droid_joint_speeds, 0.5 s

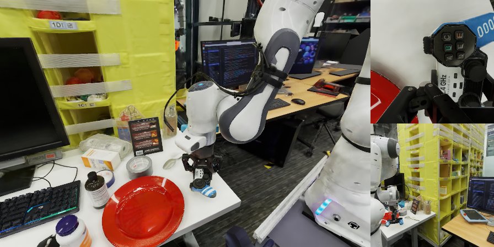R joints -7 11 41 -151 -18 155 -85, 246 -326 59, -5 4 -100, -71 70 6, 57. Camera 579 -16 533, -55 -68 -49, -78 63 0

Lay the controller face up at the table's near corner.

[0.02, 0.02, -0.02, 0.02, -0.03, -0.01, 0.03, 0.81]
